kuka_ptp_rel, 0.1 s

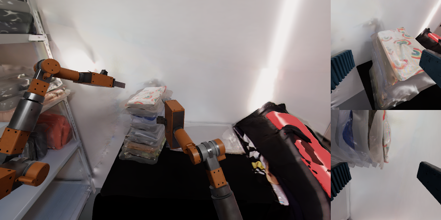R joints 139 -107 -108 -89 -11 51 -80, 660 1 335, 96 28 1, -1 0 100, 88. L joints -156 -84 105 -78 -44 76 4, 782 237 416, 70 -59 -40, -59 -80 13, 88. Torso joints 33. Base. Camera 49 -3 632, 90 0 -43, 0 -100 0

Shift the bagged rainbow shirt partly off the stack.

SET_base({forward 4.7, left 0.3, turn_left 0.00})
